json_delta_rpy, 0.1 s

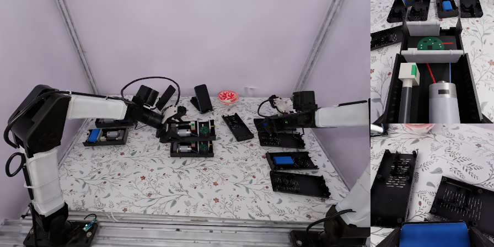R 446 -334 89, 68 29 -68, 39 -92 -1, 73. L 343 49 125, 6 -83 -55, -100 -1 -10, 84. Camera -186 2 643, 74 4 -67, 4 -100 -1

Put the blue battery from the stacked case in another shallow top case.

{"right": {"position": {"x": 4.4, "y": -5.8, "z": -0.7}, "rotation": {"roll": 0.0, "pitch": -0.1, "yaw": -1.2}, "grip": 0.60}, "left": {"position": {"x": 0.2, "y": -0.5, "z": 0.1}, "grip": 0.75}}
